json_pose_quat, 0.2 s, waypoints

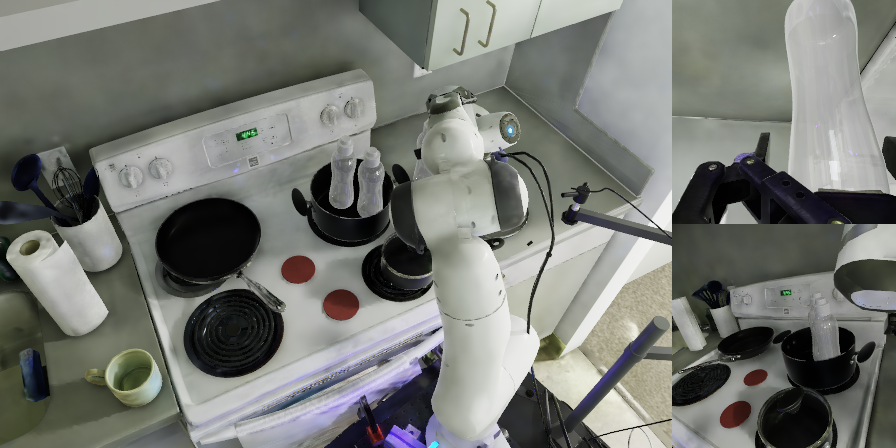R 570 -421 130, 70 -9 -71, 13 99 0, 88. Camera -173 477 1147, 51 -39 -76, -61 -79 0
{"arm": {"position": [0.570, -0.421, 0.130], "rotation": [0.380, 0.060, 0.923, -0.023], "gripper": 0.088}}

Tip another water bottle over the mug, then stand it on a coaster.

{"arm": {"position": [0.542, -0.416, 0.158], "rotation": [0.381, 0.057, 0.923, -0.019], "gripper": 0.089}}
